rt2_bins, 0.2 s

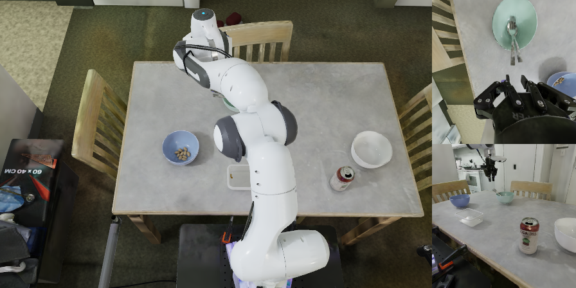R 730 218 171, 0 0 -100, -100 3 0, 38. Camera -151 159 1333, 45 1 -89, 1 -100 -1

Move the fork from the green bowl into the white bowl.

0 129 125 105 128 128 130 145
